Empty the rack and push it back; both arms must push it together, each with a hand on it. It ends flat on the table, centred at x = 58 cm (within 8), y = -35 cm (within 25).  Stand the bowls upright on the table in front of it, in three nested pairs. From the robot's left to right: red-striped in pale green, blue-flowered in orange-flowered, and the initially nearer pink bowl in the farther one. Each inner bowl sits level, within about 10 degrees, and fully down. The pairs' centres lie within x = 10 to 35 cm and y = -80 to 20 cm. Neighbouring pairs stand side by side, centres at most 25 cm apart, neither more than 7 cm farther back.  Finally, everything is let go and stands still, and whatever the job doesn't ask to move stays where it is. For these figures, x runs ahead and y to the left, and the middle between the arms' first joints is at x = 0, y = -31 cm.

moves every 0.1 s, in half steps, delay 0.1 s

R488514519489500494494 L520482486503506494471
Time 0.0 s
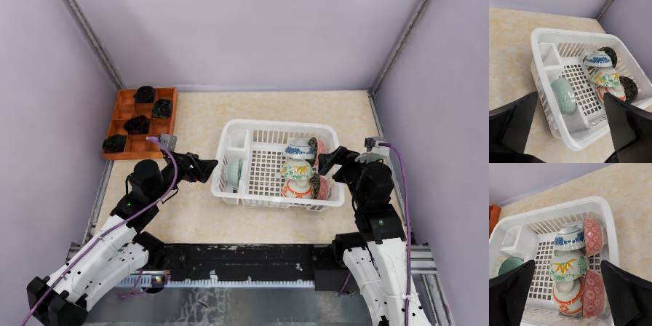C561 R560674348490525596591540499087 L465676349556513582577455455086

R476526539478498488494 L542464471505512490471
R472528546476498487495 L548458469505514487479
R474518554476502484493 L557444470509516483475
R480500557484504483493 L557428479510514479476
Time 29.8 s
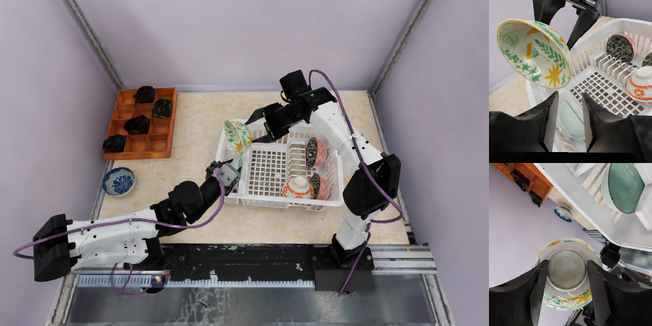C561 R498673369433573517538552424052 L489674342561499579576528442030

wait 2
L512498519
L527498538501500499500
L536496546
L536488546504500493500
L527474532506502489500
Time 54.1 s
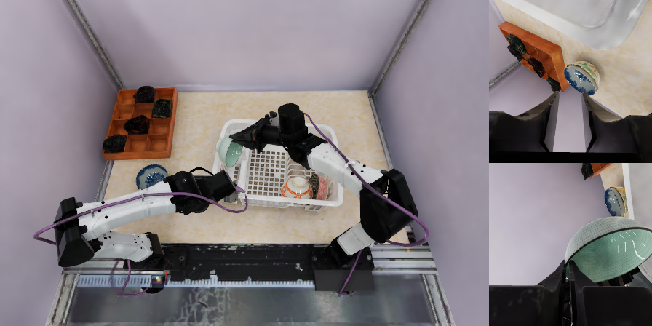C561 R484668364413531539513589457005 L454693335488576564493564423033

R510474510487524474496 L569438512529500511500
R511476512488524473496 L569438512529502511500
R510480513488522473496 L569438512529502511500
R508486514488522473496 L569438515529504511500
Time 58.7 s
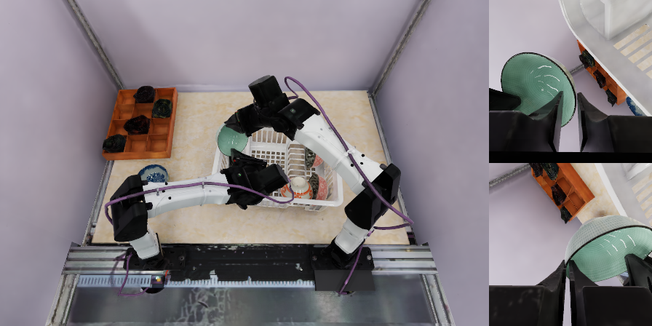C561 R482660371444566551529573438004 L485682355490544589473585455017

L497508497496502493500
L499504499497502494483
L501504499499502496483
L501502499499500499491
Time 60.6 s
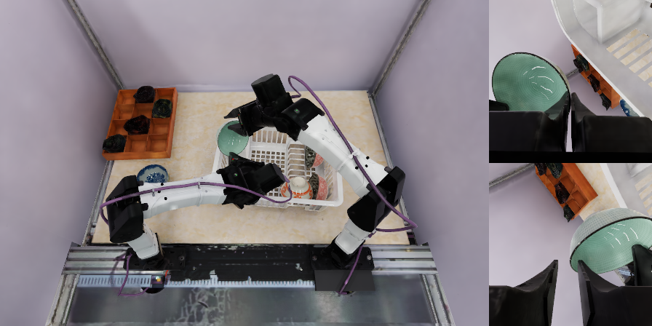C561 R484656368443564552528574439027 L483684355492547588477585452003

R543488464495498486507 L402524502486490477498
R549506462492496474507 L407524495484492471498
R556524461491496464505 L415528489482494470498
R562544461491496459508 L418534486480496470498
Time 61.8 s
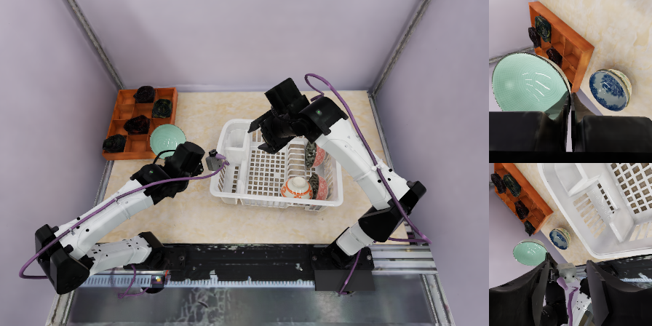C561 R505662355470583547554556437054 L435686353492564576522576439003

R562586464492492447507 L438552476474510475498
R566584465492492447507 L443554477474512475498
R566580468492494447506 L448554480475514474498
R567582466490494446500 L452554482477516472498
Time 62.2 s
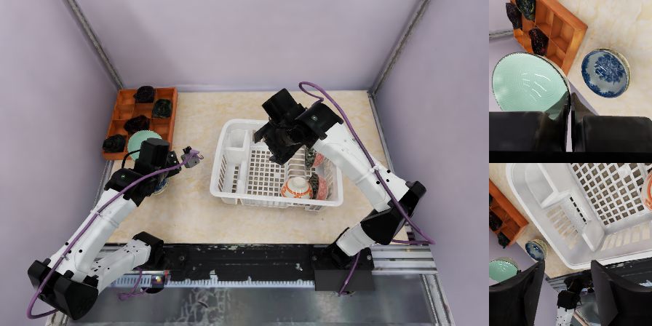C561 R511671352484588545565543438061 L418689350493571570535567435003

R567582466490494446500 L457554483478518468498
R569580468490492446500 L461552485480520467498
R572580468490492446500 L464552488484520466498
R570576469492492447500 L469552493485522464498
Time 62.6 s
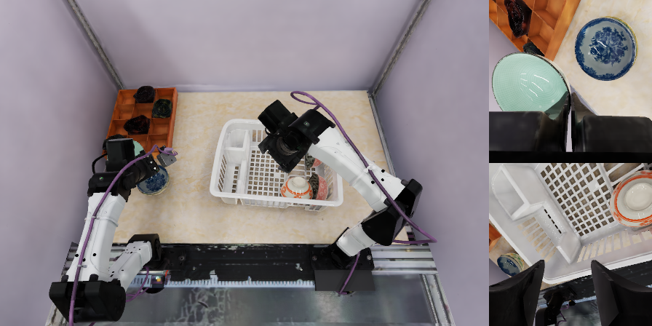C561 R517680349499591542573529438062 L403694346495578562548556433003

R572574468493492446500 L472548499488522464498
R572574471493492446500 L470548503493522463498
R571572474493492446500 L471540508498522463498
R571566476492494447500 L474530516504520466498
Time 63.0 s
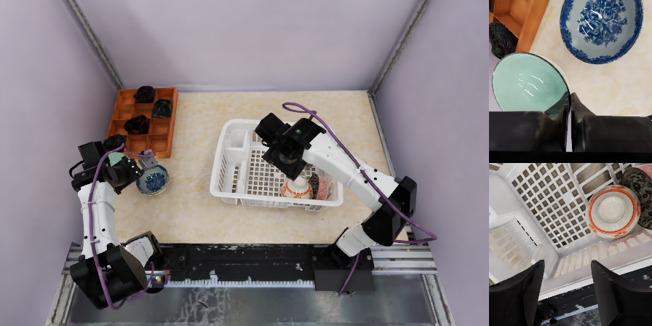C561 R524689346514591540578514439062 L391704341503586551558539429003

R559552480493494455500 L491514522509520472498
R554550485493494457500 L506514527512520475498
R550550486491494459500 L513516526515518475498
R550554486491494459500 L515520524512514475498
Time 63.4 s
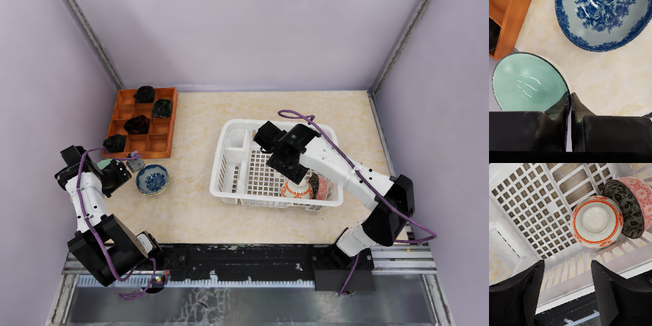C561 R528693345524589540579506439062 L385708341510588547560532427003

R546550487491492462500 L512520524513512476498
R543546487491492464500 L516516526513512479498
R537540490491494467500 L515510527516510479498
R536538491492494469500 L516510529516510482498
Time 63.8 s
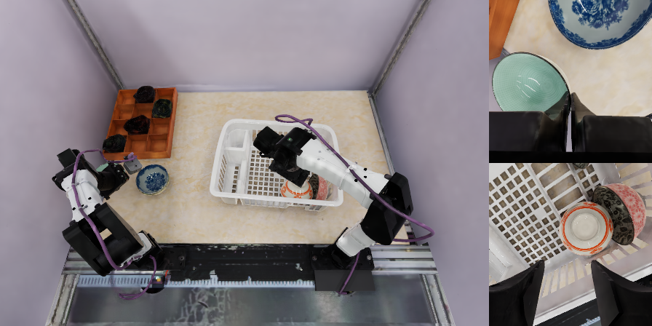C561 R531697344530587539580500440062 L384712340514589544562526426003

R534538490492494469500 L515510527516510482498
R536538488492494469500 L516510529516510482498
R534536490492494469500 L515508527518508481498
R531532490492494471500 L519504529519508482498
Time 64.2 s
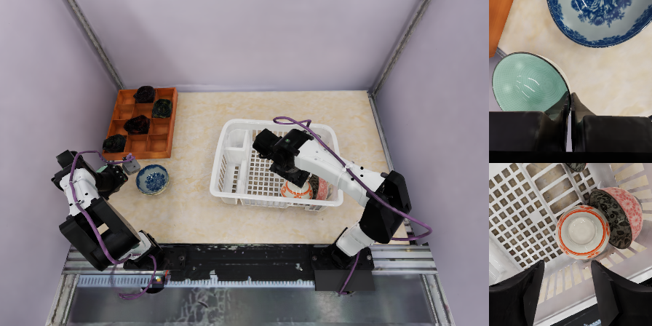C561 R532699344533586539580496440062 L382715340516589543563524426003

R529528489492494474500 L522498529519510485498
R527526488494494476500 L525494529520510486498
R527524488492494477500 L526494528519510485498
R527524488491494476500 L526494528519510485498
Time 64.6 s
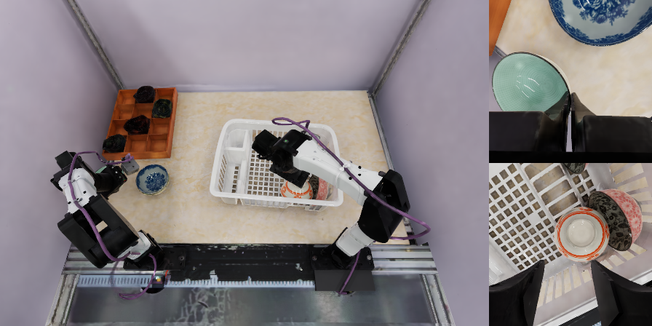C561 R533700345535585539580495441062 L382715340516589543564524427003

R523520489492496480500 L528494526519510485498
R519512491495496486500 L526496525517510486498
R516504491496498490500 L525496520515508486498
R510498493 L522500515510506488498
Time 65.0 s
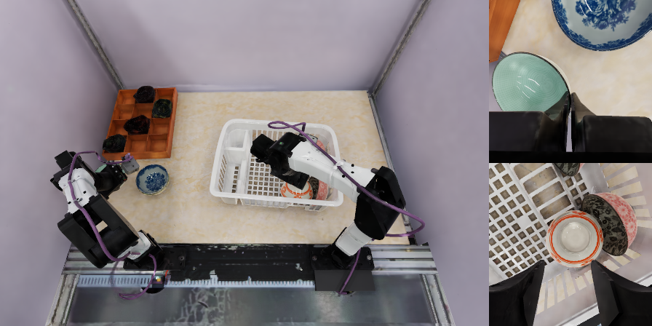C561 R535703344541583538581486443062 L383714342519586547562527426003

R504496496 L520502509507504487498
L515504505505502490498
L511504500502500493498
R496498501 L507504496
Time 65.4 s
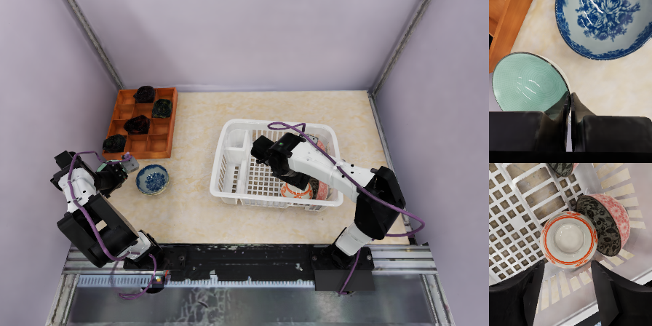C561 R536703343542583537581484443062 L384714344524583550562527426003

R496498501 L504504496
R496498501 L502504496
R494498503 L502502496
R496498501
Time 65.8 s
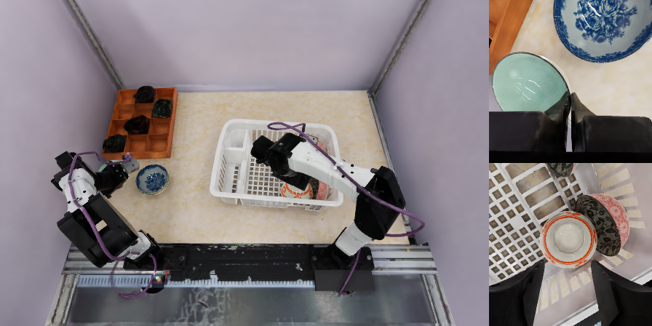C561 R536703343542583537581484443062 L385714344524583550562526426003

R497498503
R497498503
R497498503
R497498503
R497498503
R497498503
R497498503
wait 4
R511524509503500500500 L500524497
R522548518504500499500 L500548497496500498498
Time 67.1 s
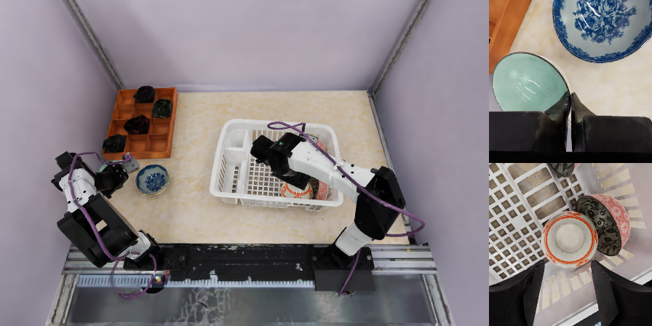C561 R535703343542583538581485443062 L385715343525583550562526426003

R529558519504500496500 L499558499
R532554516503500494500 L493552504
R521536519507498496500 L487538510500500503498
R518528516507498496500 L487526512
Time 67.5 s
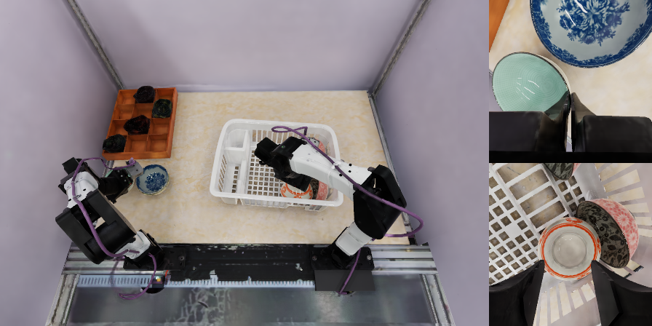C561 R538710345542583537580485442062 L387723341527584547563521426003

R517520512506498495500 L487518512
R517516506503498494500 L490514510
R515512505503498494500 L491512505
R515512505503500494500 L493510504
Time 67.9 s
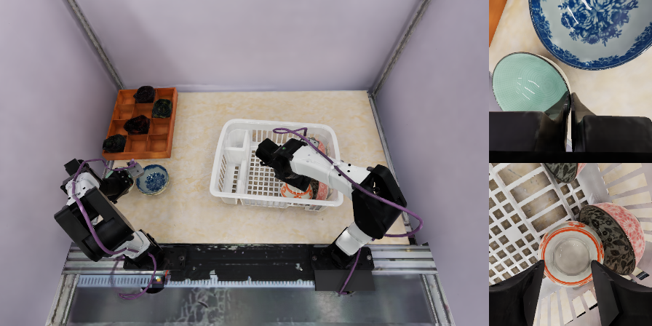C561 R539712346542582538581485443062 L386724342526584548563523426003

R515510505504500496500 L494508503
R515510505504500496500 L494508503
R515510505504500496500 L494508503499502501518
R514508503504500496500 L496508501499502501518
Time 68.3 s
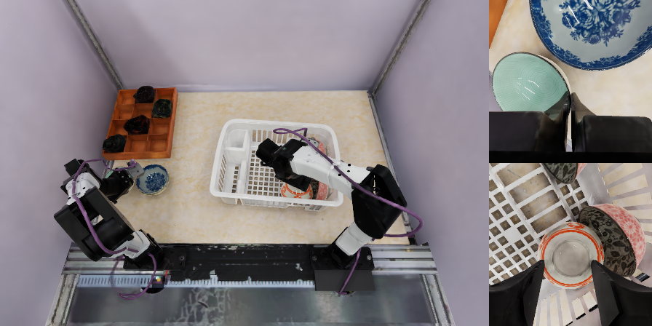C561 R539712346542582538581485443062 L386725343526584548563523426004

R511506503503500497492 L496494496499502501516
R507504502501500499492 L496482487
R504504499500500500460 L495460474
R499504499500500500460 L492440466
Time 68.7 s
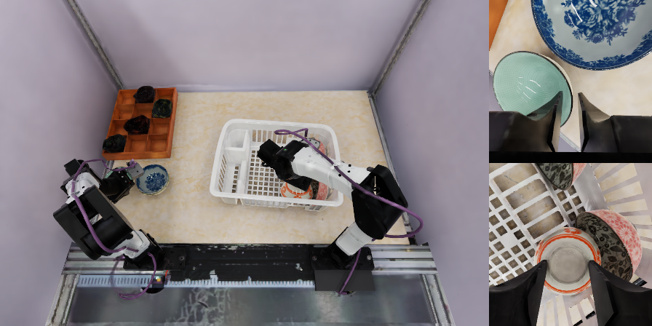C561 R541712347544580540581484443051 L385725342526584548563523426019

R497506497499500501460 L515420469506504497500
R496506498499500501460 L543412473514508492500
R497506497499502501460 L552436479513510490500
R493490501 L571444485516512482500
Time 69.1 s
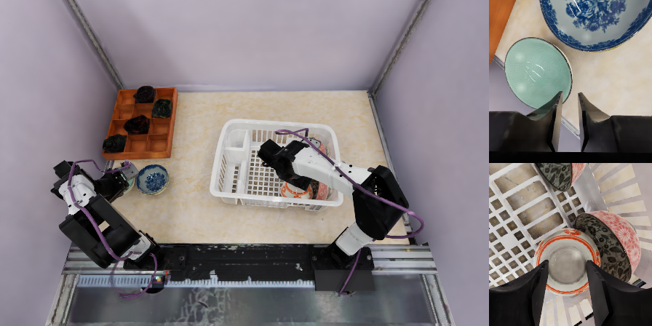C561 R541712347544580540581484443049 L386715338524582551562527427019

R490472504 L584450490516512479500
R491470505 L574460494515510481500
R484442512 L585460494516510479505
R483418516 L596468491515510475505
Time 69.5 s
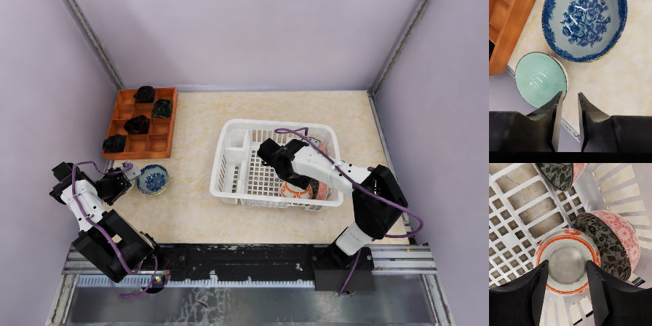C561 R540711347544581539581484443049 L392708338528577557560532427021

R483420516 L591478491512508475500
R484424515498502516490 L596472491515508472500
R486432511492504527490 L599468494516508471500
R487446507491504525490 L587476492511506473500
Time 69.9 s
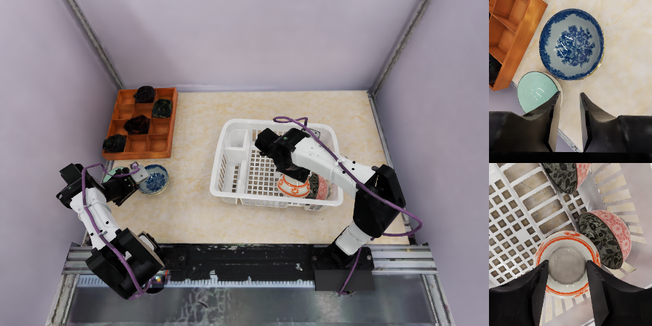C561 R537702350540583539581488442049 L403704338535570562558536427024

R483442505486502532490 L591472494512506472500
R475440496483498538490 L594472494512506469500
R475446494485496534490 L581480495509506472500
R468444498485496539490 L584472498513506473506
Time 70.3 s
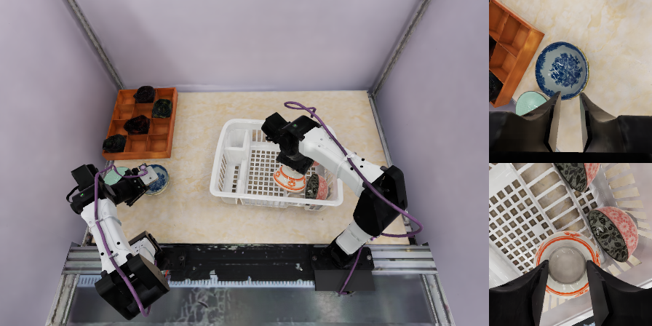C561 R535695353528590534580498439049 L415700337542563565557537427024

R465444498482496542490 L583468501515504475506
R466448496485496536490 L572476501511504476500
R460448502483496541490 L574474502512504475500
R453456500479496542490 L571470508513500476500
